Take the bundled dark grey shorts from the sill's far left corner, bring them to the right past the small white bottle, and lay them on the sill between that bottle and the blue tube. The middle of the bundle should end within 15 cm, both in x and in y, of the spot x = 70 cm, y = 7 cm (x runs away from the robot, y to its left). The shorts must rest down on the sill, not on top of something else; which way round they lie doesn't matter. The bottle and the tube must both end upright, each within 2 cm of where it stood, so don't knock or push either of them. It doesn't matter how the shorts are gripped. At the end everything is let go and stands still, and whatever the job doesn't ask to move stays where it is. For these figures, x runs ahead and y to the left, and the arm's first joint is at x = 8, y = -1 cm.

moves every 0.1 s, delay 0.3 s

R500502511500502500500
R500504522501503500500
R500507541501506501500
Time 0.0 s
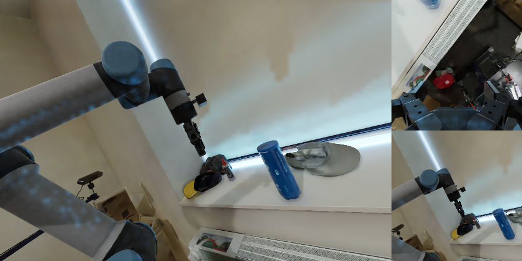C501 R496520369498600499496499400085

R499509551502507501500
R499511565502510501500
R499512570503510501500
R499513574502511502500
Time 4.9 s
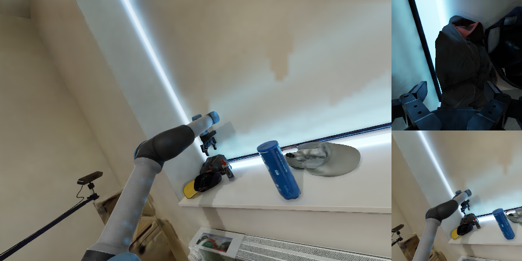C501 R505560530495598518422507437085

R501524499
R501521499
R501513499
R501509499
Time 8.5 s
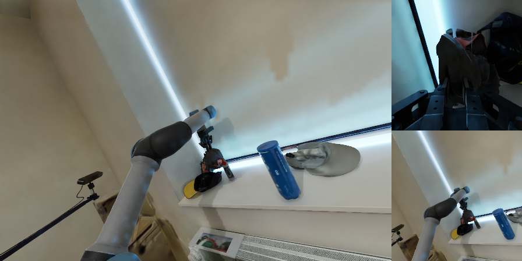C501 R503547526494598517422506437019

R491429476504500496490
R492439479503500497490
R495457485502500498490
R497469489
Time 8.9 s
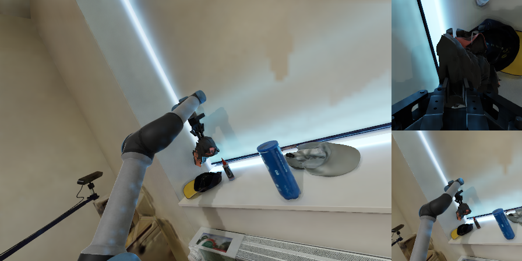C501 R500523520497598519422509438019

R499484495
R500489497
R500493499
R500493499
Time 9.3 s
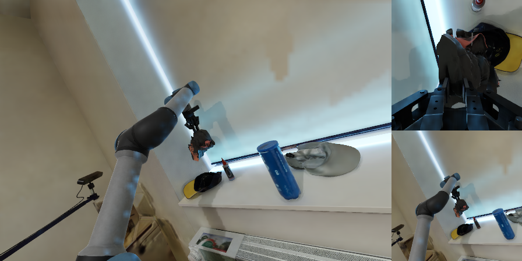C501 R498507514499598521422512438019

R500494499
R500494499
R500496499
R500497500
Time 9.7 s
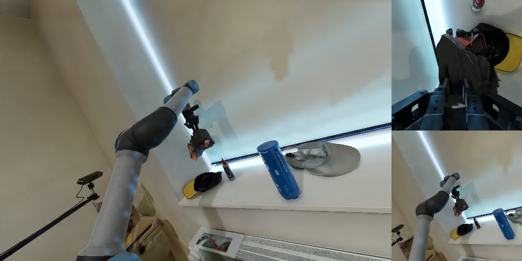C501 R498506514499598521422512438019

hold
hold
hold
hold
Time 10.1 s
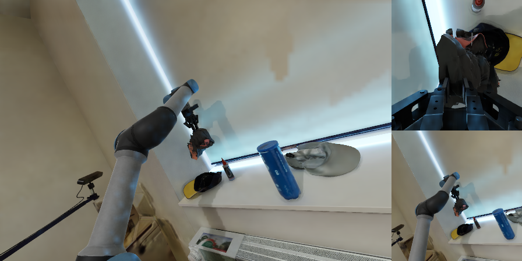C501 R498505514499598522423513438019

R505501489500496500490
R510501478500492500490
R520500459500484500490
R525497449501479499490
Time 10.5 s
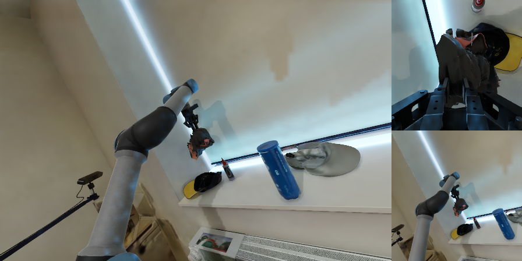C501 R498505513499598522423513438019

R531498437501474500490
R533497432501472500490
R535497429500471500490
R534498429500471500490
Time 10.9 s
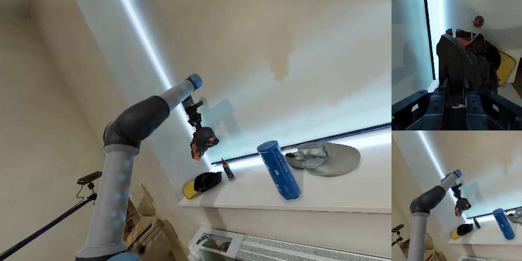C501 R505505499495598521437513423019

R534499429500471500490
R534498429500471500490
R532504431500470500490
R531509433500469500490
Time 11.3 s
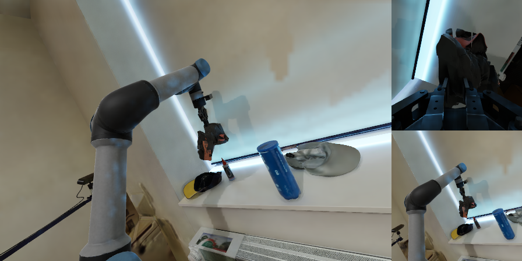C501 R516505476489598519464513408019

R524528447500476500490
R519542458500485500490
R509559478500494501490
R505563488
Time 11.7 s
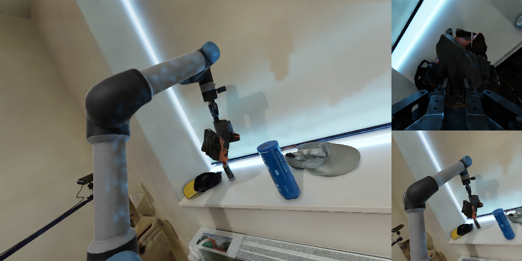C501 R530507448482598512505514401019

R501567498
R500566499
R500557500
R499549500
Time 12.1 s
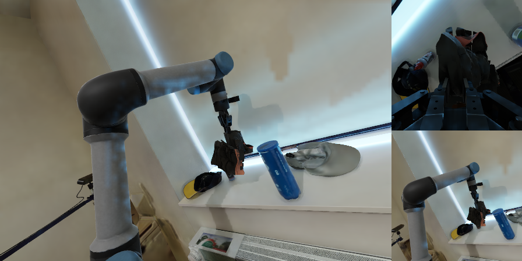C501 R533527440481598511514514402019

R502539500
R504536501
R512529502
R518526503
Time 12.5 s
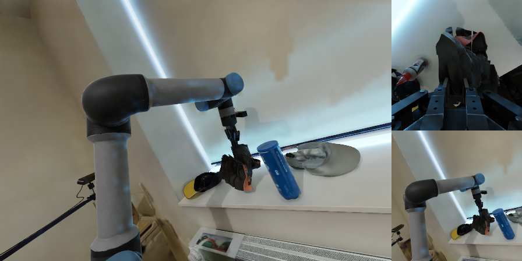C501 R533544440481598511514514402019

R519520502
R516516502
R509508502
R504504501
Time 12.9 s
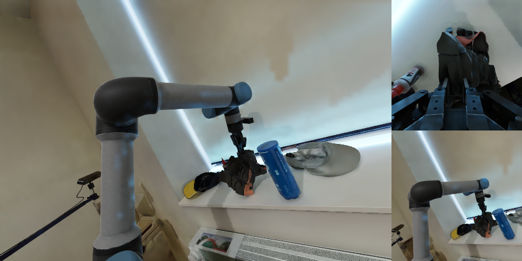C501 R538556441481597511514514402019

hold
R501502500
hold
hold
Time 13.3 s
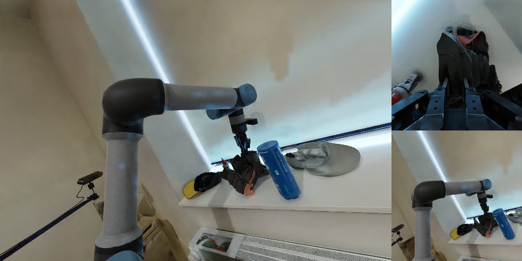C501 R541558441480597511514514402019

hold
R500501500500500500539
R500501500500500500539
R500501500500500500539
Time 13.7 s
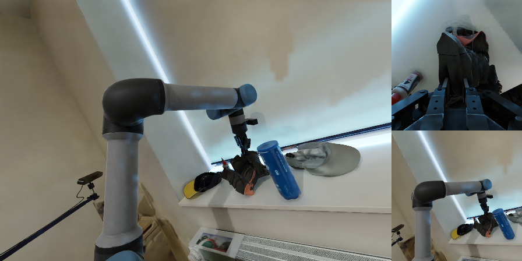C501 R541559441480597511514514402019

R500501500500500500530
R500500500500500500518
R500500500500500500506
hold
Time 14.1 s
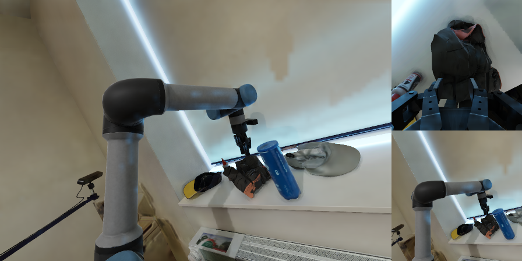C501 R541559441481597511514514402046

hold
hold
hold
hold
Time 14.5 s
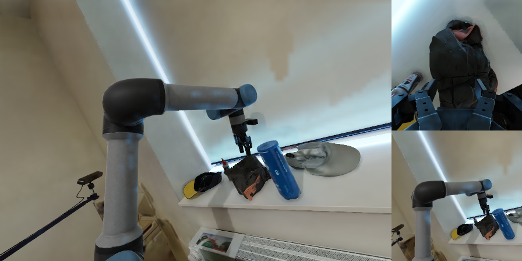C501 R541559441481597511514514402058

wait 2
R501488499
R502476499
R499456494500500500527
R495444490500500499527
R488442485500500499527
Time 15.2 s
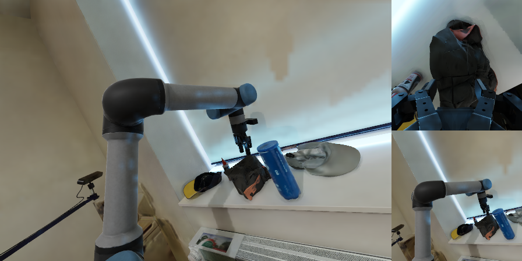C501 R541557441480597511514514402058

R483448483501500499514
R484464486
R489475490
R495489496
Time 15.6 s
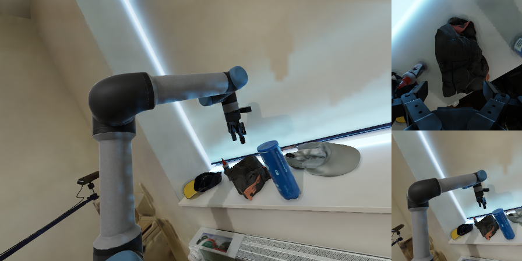C501 R539540437480598510514513402084

R497494498
R499498500
R499498500
hold
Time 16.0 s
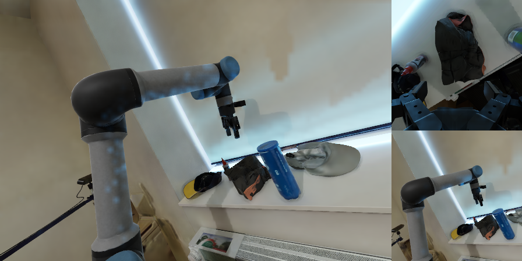C501 R535532434481597511514514402085

hold
hold
hold
hold
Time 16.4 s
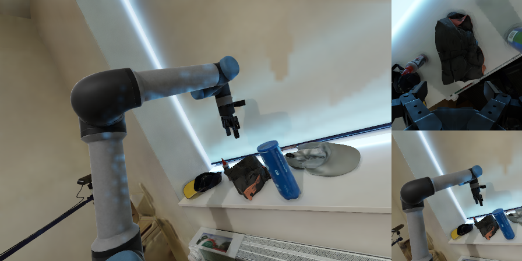C501 R535532434481598511514514402085

hold
hold
hold
hold
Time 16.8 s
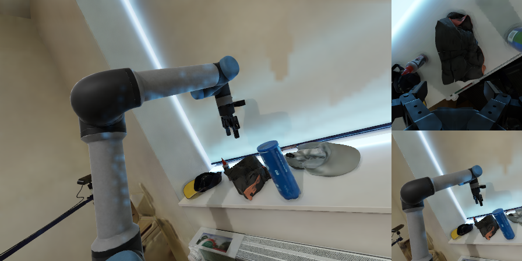C501 R535531434481598511514514402085

hold
hold
hold
hold
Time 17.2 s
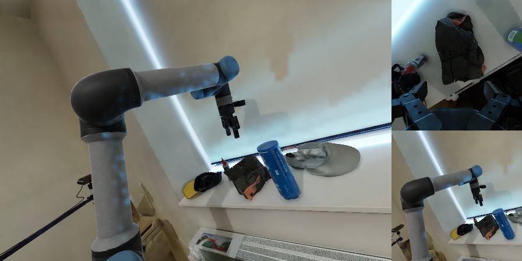C501 R535531434481598511515514402085

done
